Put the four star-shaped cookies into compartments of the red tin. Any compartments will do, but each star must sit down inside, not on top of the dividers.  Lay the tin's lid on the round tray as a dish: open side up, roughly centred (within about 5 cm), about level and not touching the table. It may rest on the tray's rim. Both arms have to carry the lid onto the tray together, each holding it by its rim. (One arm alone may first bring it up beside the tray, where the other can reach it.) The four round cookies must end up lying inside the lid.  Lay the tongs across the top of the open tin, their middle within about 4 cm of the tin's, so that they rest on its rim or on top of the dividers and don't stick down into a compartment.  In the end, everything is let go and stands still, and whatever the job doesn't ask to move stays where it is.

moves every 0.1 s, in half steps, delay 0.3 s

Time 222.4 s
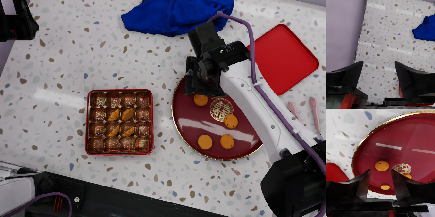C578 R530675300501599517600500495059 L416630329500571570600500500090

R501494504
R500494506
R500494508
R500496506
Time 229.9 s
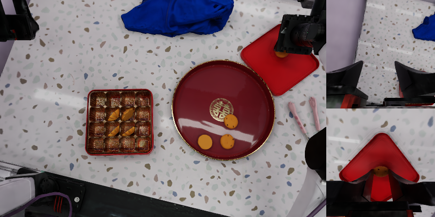C578 R595677340506587549599498490042 L416630329500571570600500500090

R491496508504494501490
R494496505
R496498501
hold
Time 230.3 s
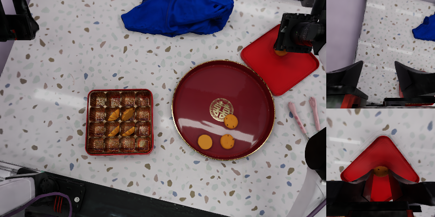C578 R594676341505586551600499492042 L416630329500571570600500500090

hold
hold
hold
hold
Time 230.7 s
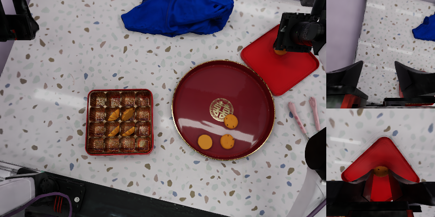C578 R594676341504585552600500493042 L416630329500571570600500500090

R504506501
R508514502
R508512502
R504510501
R504508501499502502514
R504508501499502502510
R504508501499502502508
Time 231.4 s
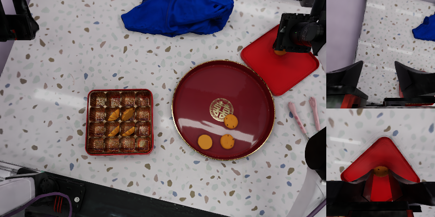C578 R594677342504585552600499494042 L416630329500571570600500500090

R504508499
R504508499
R504508499
R502508499
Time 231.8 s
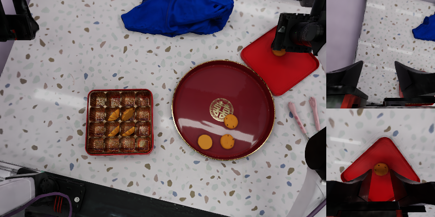C578 R594677342504585552600500494052 L416630329500571570600500500090

R501490498
R499470498
R493442494
R491418489
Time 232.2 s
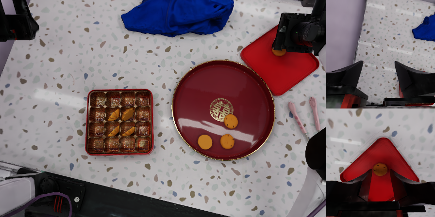C578 R595677342504585552600500493052 L416630329500571570600500500090

R474418467496500501500
R459424442489500501500
R450426429487500500500
R441420420488500498506
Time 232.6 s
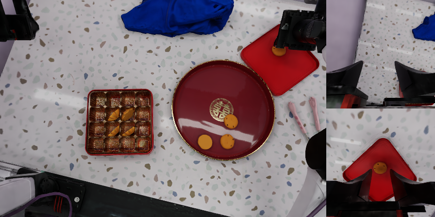C578 R595673341504586552600500493052 L416630329500571570600500500090

R434424420490500499506
R439436419488502498500
R444448416486504498500
R447454413486504498500
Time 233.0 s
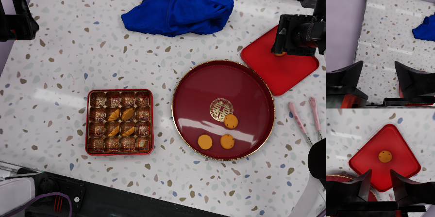C578 R587668332501589545600501495057 L416630329500571570600500500090

R449458412484504497500
R447456411487504496500
R445456412487504496500
R449460414487504496500
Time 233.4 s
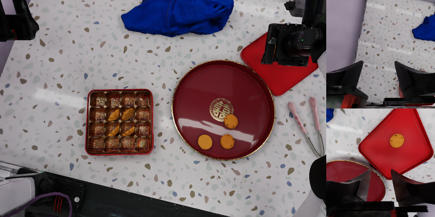C578 R579666321500593537600502495057 L416630329500571570600500500090

R449464412485504495500
R450470410485506495500
R452474408485506495500
R450478408485506495500
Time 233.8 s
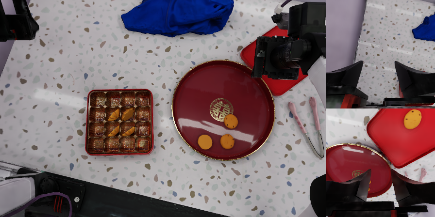C578 R570664310499595531600502495057 L416630329500571570600500500090

R452482408485504495500
R455486413485504495500
R460498417487504496500
R467506428491506495500
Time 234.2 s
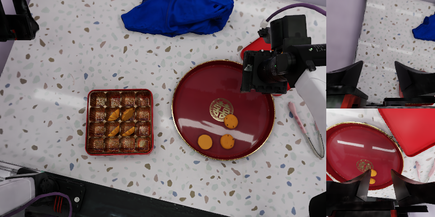C578 R562665299499597523600502495057 L416630329500571570600500500090

R475510438493506494500
R478504456499504496500
R486492477506504495500
R493492488507504496500
